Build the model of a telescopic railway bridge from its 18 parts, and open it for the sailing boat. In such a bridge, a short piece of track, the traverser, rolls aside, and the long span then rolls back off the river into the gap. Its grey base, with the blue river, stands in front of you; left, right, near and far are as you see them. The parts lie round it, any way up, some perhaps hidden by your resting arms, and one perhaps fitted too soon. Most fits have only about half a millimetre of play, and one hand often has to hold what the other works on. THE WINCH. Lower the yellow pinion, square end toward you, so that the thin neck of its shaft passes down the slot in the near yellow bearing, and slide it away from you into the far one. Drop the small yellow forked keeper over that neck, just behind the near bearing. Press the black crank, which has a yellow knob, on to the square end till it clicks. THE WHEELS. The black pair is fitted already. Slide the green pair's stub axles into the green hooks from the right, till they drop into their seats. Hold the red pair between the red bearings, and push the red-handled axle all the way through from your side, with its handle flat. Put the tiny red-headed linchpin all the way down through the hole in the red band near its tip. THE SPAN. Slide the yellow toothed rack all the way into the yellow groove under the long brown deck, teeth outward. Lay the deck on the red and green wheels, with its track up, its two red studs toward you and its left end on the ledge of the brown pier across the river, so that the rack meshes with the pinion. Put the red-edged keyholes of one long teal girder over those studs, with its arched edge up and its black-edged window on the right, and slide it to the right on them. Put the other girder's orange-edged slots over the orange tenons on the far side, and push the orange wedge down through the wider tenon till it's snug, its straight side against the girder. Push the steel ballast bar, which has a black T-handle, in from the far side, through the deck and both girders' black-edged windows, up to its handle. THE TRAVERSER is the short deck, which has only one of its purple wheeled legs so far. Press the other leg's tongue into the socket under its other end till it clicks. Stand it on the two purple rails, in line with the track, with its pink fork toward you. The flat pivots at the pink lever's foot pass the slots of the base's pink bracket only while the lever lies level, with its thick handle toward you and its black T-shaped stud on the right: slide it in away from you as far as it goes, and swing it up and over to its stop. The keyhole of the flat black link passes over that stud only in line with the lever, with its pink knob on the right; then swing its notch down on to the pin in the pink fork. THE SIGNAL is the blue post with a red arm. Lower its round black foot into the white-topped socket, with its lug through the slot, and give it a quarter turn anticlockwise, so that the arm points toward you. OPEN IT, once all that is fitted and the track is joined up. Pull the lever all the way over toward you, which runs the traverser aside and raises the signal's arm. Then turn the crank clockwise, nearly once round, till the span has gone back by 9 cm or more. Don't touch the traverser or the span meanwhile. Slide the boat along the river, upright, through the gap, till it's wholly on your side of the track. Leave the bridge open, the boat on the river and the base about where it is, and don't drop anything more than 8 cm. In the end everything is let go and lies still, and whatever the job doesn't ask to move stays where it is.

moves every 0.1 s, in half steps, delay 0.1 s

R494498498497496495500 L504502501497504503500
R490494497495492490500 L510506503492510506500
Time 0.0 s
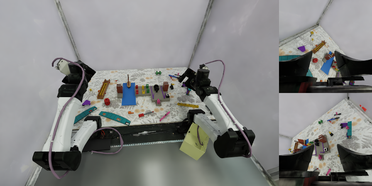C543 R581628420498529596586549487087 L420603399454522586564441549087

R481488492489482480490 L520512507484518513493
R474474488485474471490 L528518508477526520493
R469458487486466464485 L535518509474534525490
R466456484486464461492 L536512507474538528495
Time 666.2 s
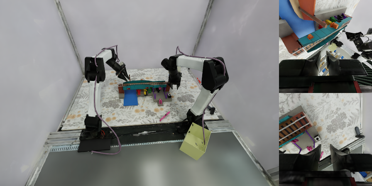C543 R572649421537588530590475463037 L480642440570571491572432514021

R574506469499526489500
R573504470502526489505
R574506469503528487505
R587514456500532484500
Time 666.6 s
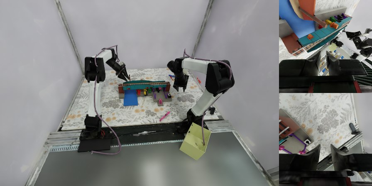C543 R583651416543586525583472452041 L480642440570571491572432514021

R567506468500526487500
R566504469502528486500
R569506469503530484500
R574510463502532486500
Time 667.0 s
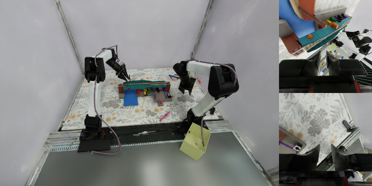C543 R593653411550584520575470441041 L480642440570571491572432514021

R585508457503538484500
R585506459506540484500
R570506465504532483500
R571506463504536483500
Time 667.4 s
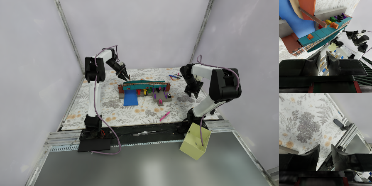C543 R605655404558581512560468426041 L480642440570571491572432514021

R574506460506538481500
R560504470503532484500
R565504464504536483500
R567504465506538481500
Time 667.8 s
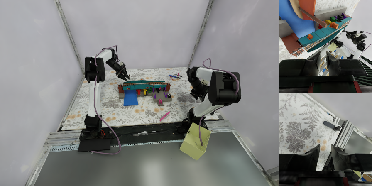C543 R614656400564577504545467417041 L480642440570571491572432514021

R573508458506544481500
R573506458506544481500
R559502469506536484500
R546502477505528485500
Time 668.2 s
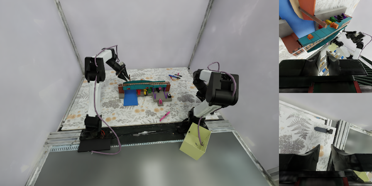C543 R623658394568573493525468408041 L480642440570571491572432514021

R540502481505524485500
R536502483503522487500
R530502484501518490500
R527500484499516492500
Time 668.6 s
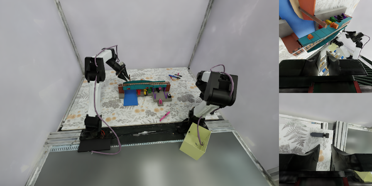C543 R628659391570570489514471405041 L480642440570571491572432514021

R522500487498514493500
R519504487495510493500
R519508490494506495500
R519512487494504495500
